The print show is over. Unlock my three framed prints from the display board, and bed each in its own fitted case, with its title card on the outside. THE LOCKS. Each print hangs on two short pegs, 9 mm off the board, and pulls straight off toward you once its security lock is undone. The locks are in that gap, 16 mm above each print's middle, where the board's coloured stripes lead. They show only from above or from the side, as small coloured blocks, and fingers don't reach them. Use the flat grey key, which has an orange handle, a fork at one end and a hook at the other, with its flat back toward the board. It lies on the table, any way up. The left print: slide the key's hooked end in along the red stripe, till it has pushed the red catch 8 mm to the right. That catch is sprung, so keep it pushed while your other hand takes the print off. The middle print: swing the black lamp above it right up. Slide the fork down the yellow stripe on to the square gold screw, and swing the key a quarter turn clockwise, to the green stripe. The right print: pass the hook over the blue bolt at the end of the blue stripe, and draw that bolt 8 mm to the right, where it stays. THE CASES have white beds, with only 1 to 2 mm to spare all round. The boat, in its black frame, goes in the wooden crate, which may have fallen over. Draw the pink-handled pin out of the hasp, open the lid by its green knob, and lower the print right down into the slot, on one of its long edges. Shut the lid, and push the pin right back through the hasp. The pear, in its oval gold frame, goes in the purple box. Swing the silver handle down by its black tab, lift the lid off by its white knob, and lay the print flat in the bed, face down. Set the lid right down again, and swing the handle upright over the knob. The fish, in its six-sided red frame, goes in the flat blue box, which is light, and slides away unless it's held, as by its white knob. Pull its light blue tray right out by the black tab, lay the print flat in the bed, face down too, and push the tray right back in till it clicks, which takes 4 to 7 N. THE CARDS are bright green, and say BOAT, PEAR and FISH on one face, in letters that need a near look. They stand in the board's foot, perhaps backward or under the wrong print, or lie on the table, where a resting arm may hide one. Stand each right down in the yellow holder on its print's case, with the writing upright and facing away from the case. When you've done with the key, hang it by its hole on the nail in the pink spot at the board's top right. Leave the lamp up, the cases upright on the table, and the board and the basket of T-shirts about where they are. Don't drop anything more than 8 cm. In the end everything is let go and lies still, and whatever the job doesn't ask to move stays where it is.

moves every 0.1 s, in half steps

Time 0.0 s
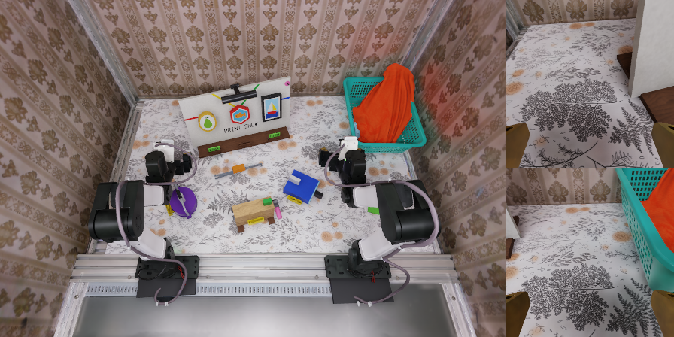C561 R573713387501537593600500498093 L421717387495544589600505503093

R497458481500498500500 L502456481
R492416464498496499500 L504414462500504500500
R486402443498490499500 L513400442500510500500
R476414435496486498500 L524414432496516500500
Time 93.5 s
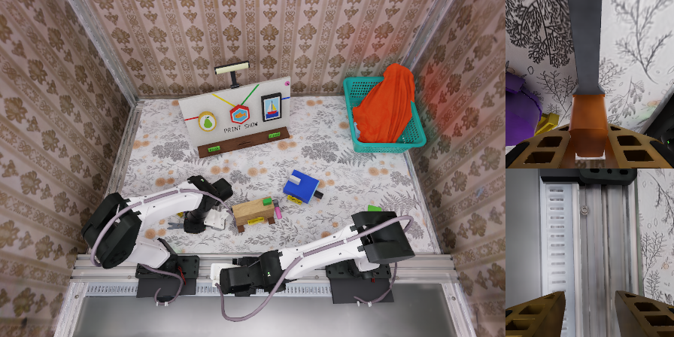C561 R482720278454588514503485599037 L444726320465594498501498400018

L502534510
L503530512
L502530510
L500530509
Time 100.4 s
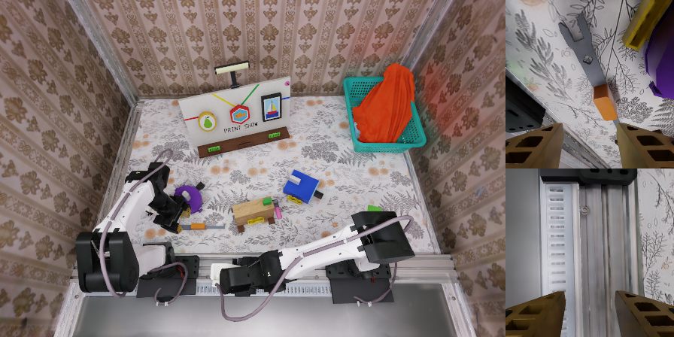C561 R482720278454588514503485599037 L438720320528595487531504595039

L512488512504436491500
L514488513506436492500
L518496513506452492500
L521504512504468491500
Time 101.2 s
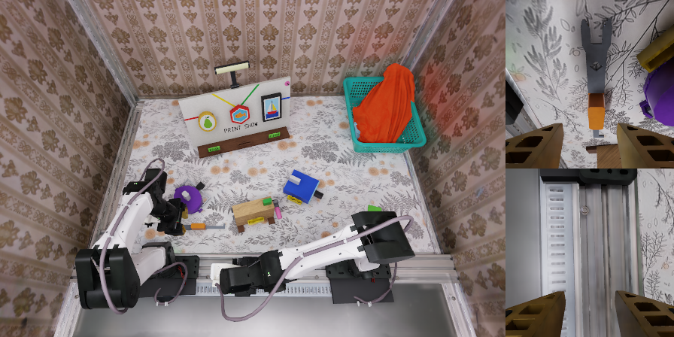C561 R482720278454588514503485599037 L439723320529596497501503600039

L526506511505496489500
L522500510504496491500
L519496511504496491500
L519494511504498491500
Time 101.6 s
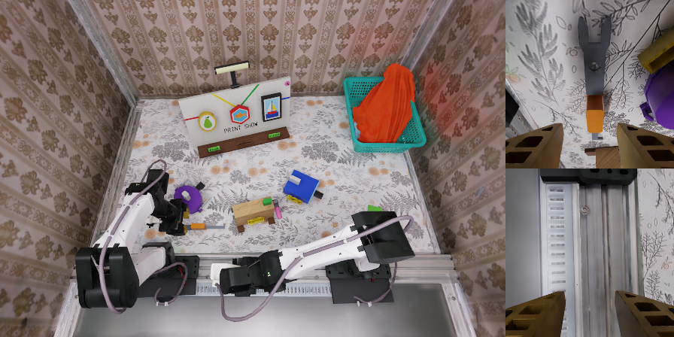C561 R482720278454588514503485599037 L439724321529596497500503600039

L518494508504498491500
L518494508504498491500
L515494506503498493500
L511496505502498495500
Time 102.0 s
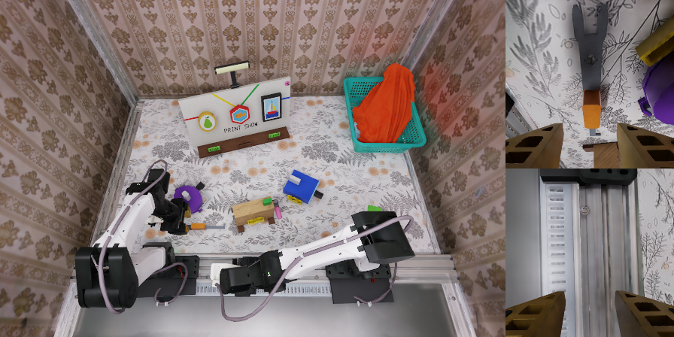C561 R482720278454588514503485599037 L441724321532595498500502600039

L507496503
L504498502
hold
hold
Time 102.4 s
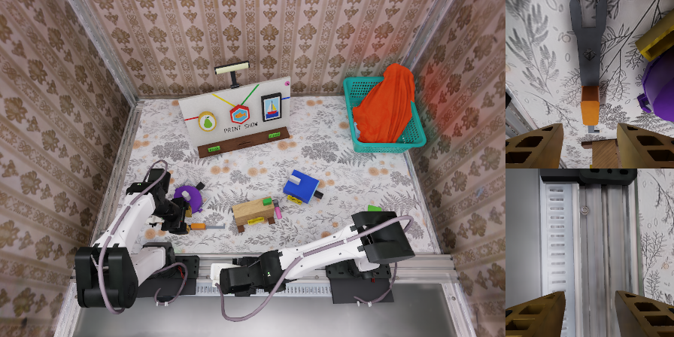C561 R482720278454588514503485599037 L442724322533594499499502600039

hold
L504514500
L509528500
L513538499
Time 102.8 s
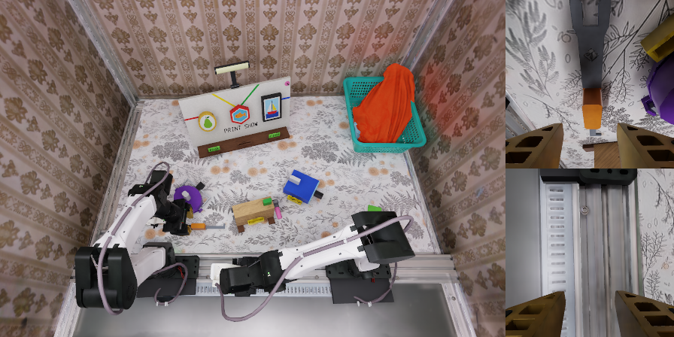C561 R482720278454588514503485599037 L443726321533594499500501600039

L512536503
L510530507
L505520509
L505518509
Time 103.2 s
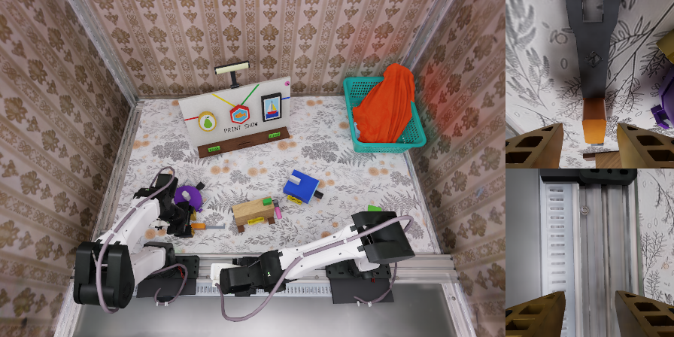C561 R482720278454588514503485599037 L445730321534594500500500600039

L504518506
L506522501
L504522500
L504522502
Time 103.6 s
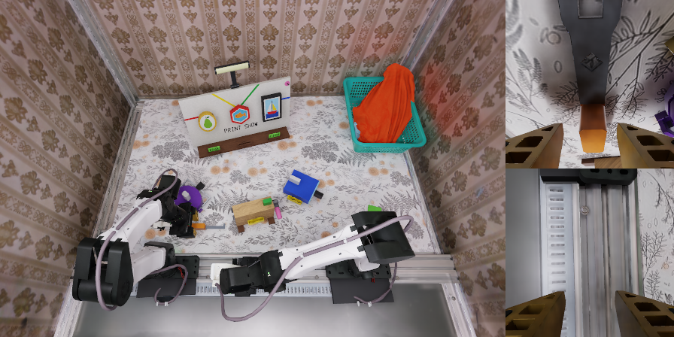C561 R482720278454588514503485599037 L446733321534594500500500600039

L501516503
L501510503
L499506502
L498506499
